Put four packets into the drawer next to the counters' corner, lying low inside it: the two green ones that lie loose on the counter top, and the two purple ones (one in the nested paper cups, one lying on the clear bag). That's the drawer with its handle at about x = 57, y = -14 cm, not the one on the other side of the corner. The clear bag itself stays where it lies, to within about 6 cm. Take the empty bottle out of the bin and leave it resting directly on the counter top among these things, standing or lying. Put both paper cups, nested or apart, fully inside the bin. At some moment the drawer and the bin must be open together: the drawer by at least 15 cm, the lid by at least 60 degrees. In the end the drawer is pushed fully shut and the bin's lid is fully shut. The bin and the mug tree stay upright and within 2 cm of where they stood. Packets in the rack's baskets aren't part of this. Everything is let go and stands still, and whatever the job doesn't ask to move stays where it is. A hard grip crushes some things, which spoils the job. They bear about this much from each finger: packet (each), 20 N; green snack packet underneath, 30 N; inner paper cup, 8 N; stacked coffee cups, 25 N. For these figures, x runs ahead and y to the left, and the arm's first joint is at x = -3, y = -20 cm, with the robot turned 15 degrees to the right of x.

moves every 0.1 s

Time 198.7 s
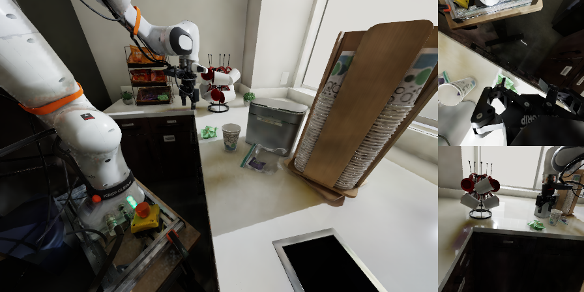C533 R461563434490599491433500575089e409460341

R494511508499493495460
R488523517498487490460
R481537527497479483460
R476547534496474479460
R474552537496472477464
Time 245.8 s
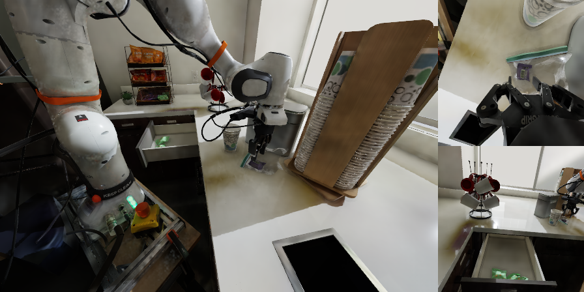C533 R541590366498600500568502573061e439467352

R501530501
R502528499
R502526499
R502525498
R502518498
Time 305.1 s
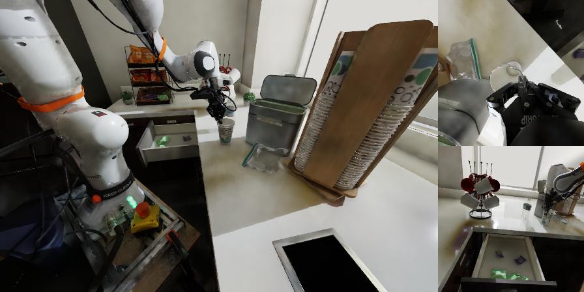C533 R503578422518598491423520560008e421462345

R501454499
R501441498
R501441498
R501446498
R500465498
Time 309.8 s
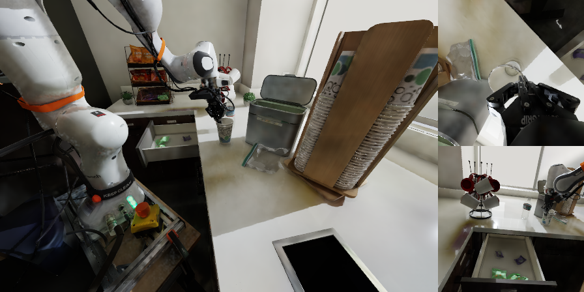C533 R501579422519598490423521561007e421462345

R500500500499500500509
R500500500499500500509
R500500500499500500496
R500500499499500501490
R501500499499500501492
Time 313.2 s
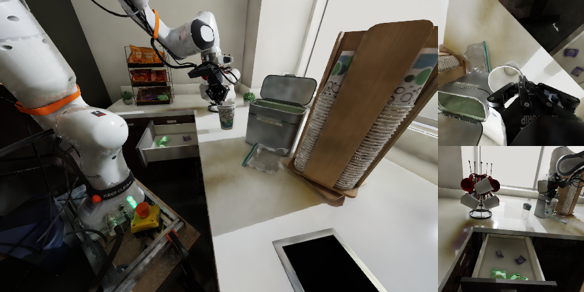C533 R502557422518598489423521560007e418461338

R496498499
R497498498
R499498498
R499499498
R499500498
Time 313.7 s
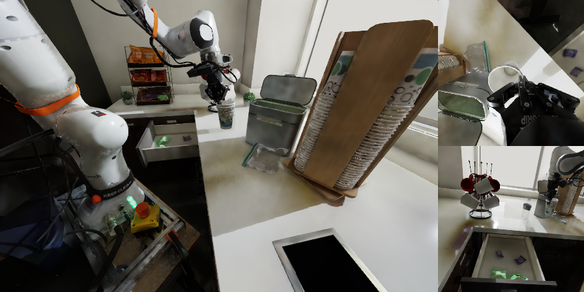C533 R502556422518598489423521560007e417461338

R500501498
R500502498
R500502499
hold
hold
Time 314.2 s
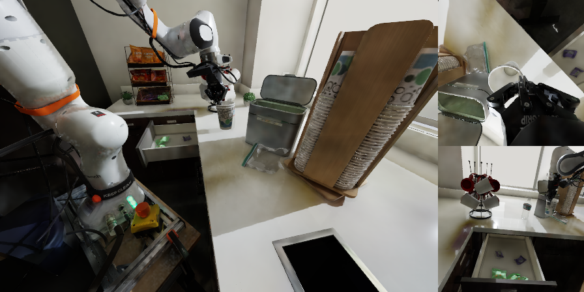C533 R501556422518598489423521560007e417461337

hold
hold
hold
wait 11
R510487502
R519473504
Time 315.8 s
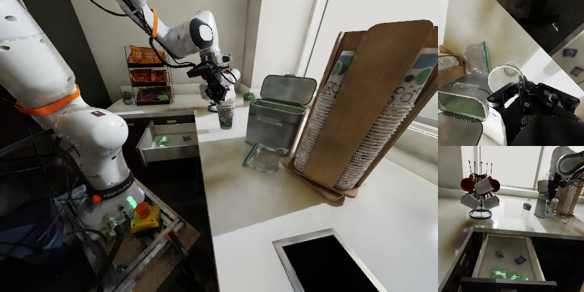C533 R502555422519598490423521561007e417461338

R532452508
R541438510
R547430512498499502500
R549430515498499503500
R552433517497498504500
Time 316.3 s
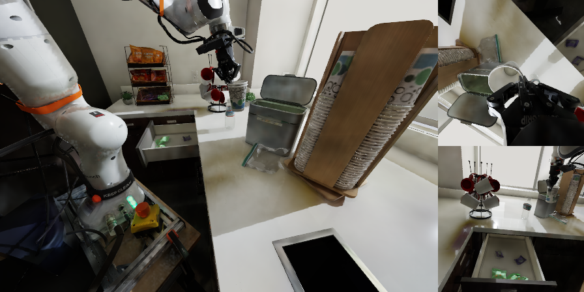C533 R516531424522597492425522562007e420461342

R554436518496498504500
R563447512496498504500
R570456507496498504500
R578476496496498504500
R582491487496498503500
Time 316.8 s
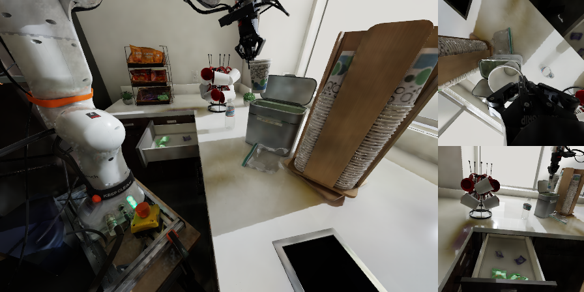C533 R539513422520598492425521563007e430465356

R579507483496497503500
R574517481497497503500
R556528487497497503500
R540536493497496502500
R525543501498496501500
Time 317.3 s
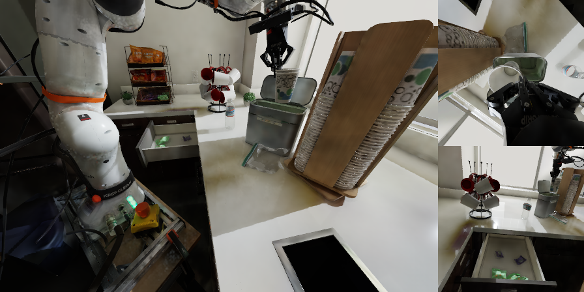C533 R562522412519598489425521563007e443473365

R516547506499496501500
R508554507500496501500
R504559506501496501500
R501563505501497501500
R498564506501497501500
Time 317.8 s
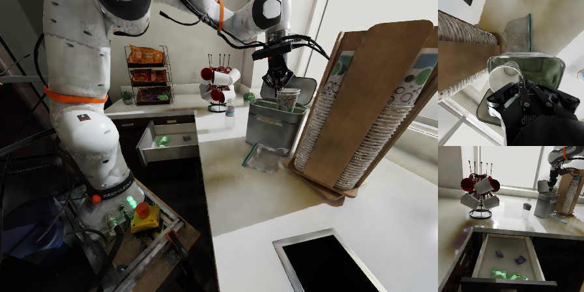C533 R566542411519597488425522562007e445475367

R496565507501497501500
R495565509
R495559509
R495552508
R496543508
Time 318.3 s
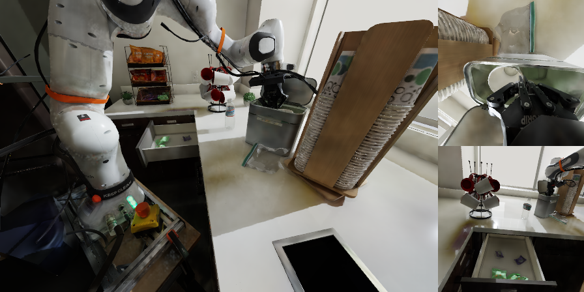C533 R566564411519597488423522560007e446476369

R497536508
R498523508
R499513508
R500506508502500501520
R500503508502500501520
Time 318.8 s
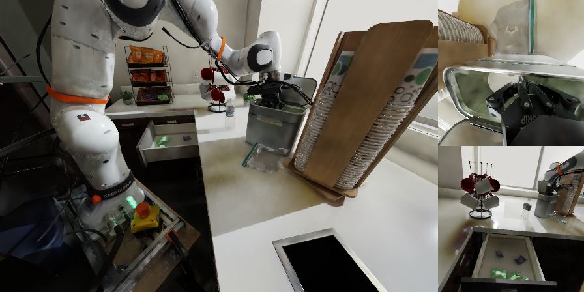C533 R565571412519598489423521560014e447477370

R500502506501500501517
R501502505500499500508
R502501503
R502501502
R502500501
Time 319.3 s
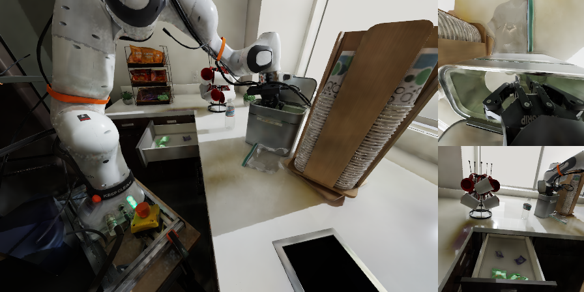C533 R565572413518598490423521561027e447477370

R502499501
hold
hold
hold
hold
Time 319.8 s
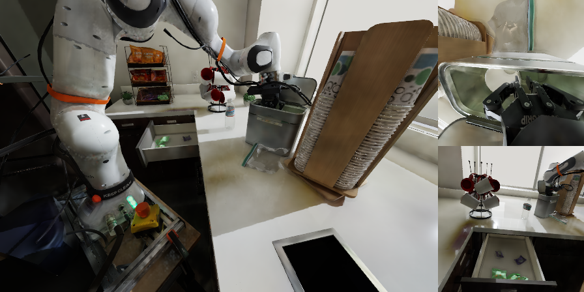C533 R565571414519598490423521560027e447478370

hold
hold
hold
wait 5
R496485501
R493470502
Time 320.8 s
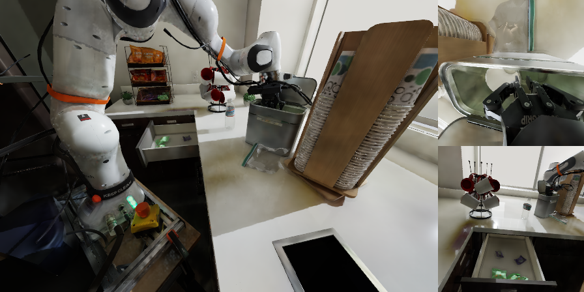C533 R565570414519598490423521560027e447477370

R492450502
R491434501
R493420496
R496413491
R500411491499500499476
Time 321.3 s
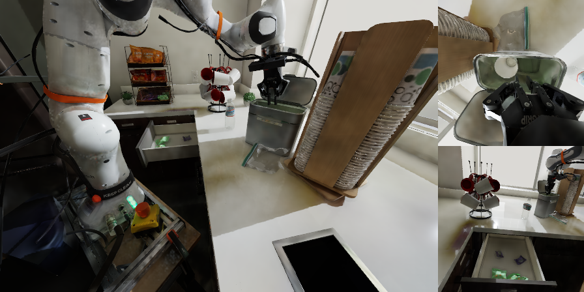C533 R563546415518598492423519560025e444474367

R503412493498500499476
R509420506499498487479
R516428519501495476488
R519439532502493468500
R519446543504492464500
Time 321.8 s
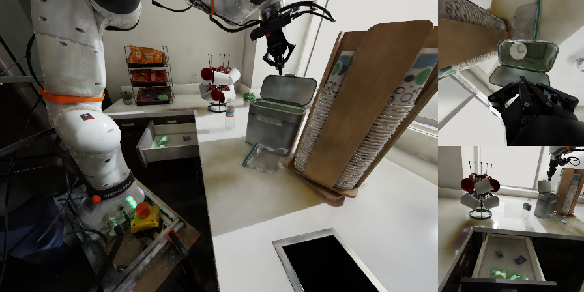C533 R569516422540591495425536556002e441472366

R524468551504495474500
R530487556503497485500
R532511547502500493498
R537527540501501495498
R530539525501502497498
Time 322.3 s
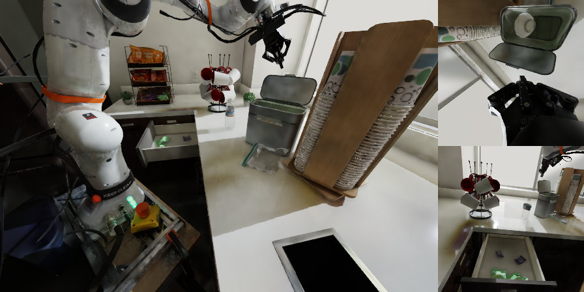C533 R576515439554584499428547552002e442475371

R521543512502502497498
R502522490503502497498
R485501473504502498498
R469489457503502498498
R457485448503501499498
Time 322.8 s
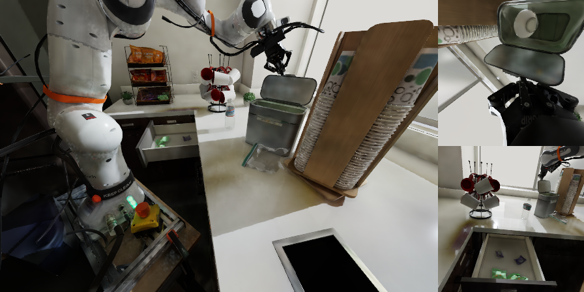C533 R578522435555583497430548553002e442475370

R450497445503500499498
R446511445
R448528449
R449539454
R455547465503499499498
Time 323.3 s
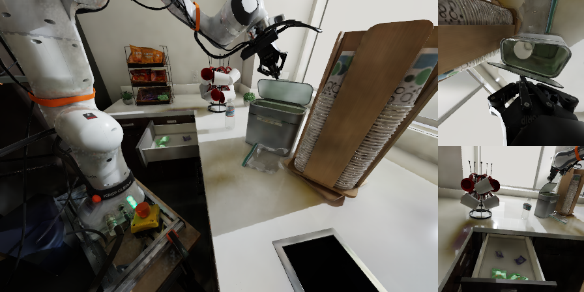C533 R565527416555584496431548554002e431465353

R460550473503499499498
R468546483503499499498
R476541490503498498498
R482533495503498498498
R487527497503499497498
